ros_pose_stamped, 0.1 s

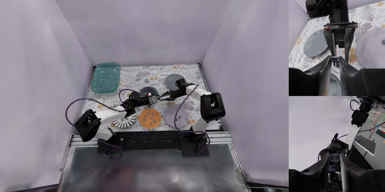R 255 -76 168, -11 91 -40, -90 -26 -35, 20. L 238 -54 219, 29 -95 -7, -88 -24 -42, 15. Camera -179 38 941, 51 1 -86, -2 -100 -2
right_pose: {position: {x: 0.2555, y: -0.0763, z: 0.1683}, orientation: {x: -0.719, y: 0.426, z: 0.333, w: 0.437}}
right_gripper: {position: 0.0196}
left_pose: {position: {x: 0.2379, y: -0.0544, z: 0.2194}, orientation: {x: 0.483, y: -0.551, z: 0.622, w: 0.278}}
left_gripper: {position: 0.0150}

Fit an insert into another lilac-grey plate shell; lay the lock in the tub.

right_pose: {position: {x: 0.2555, y: -0.0763, z: 0.1685}, orientation: {x: -0.719, y: 0.425, z: 0.333, w: 0.438}}
right_gripper: {position: 0.0000}
left_pose: {position: {x: 0.2364, y: -0.0545, z: 0.2012}, orientation: {x: 0.484, y: -0.557, z: 0.613, w: 0.281}}
left_gripper: {position: 0.0000}
